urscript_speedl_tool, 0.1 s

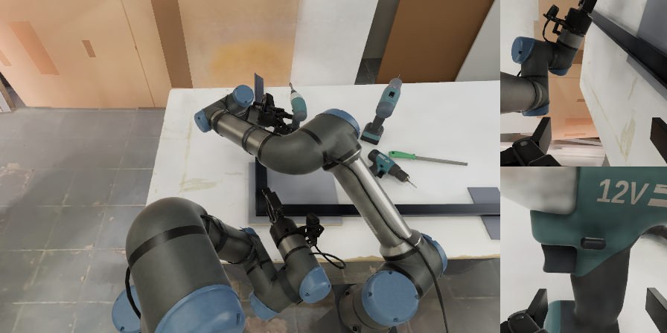R 175 921 848, 95 33 2, 6 -14 -99, 87. L 39 809 439, -32 27 91, 12 96 -24, 88. Camera 997, -1 82 57, 100 2 0

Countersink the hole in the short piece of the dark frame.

speedl(in_tool([-0.007, -0.004, -0.055, 0.00, 0.00, 0.00]), a=5) # right
rq_move(0) # right
speedl(in_tool([0.000, 0.000, 0.000, 0.00, 0.00, 0.00]), a=5) # left
rq_move(0) # left
